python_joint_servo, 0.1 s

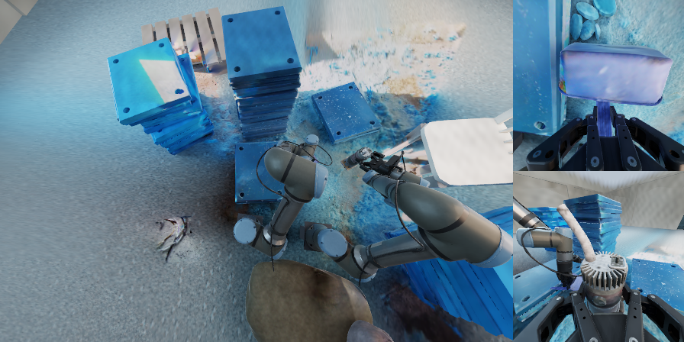R joints -125 -121 -121 -13 157 -74, 499 -418 427, 63 70 -35, 74 -67 0, 67. L joints -109 -134 -101 -46 82 -40, 481 -140 184, -20 -8 -98, 37 -93 0, 28. Camera 76 118 1347, 27 8 -96, 12 -99 -5
right.servo_j([-2.185, -2.109, -2.107, -0.236, 2.749, -1.285])
right.gripper.move(0.067)
left.servo_j([-1.909, -2.339, -1.763, -0.802, 1.424, -0.702])
left.gripper.move(0.028)

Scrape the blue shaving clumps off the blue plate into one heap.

right.gripper.move(0.027)
left.servo_j([-1.940, -2.230, -1.803, -0.863, 1.417, -0.731])
left.gripper.move(0.000)
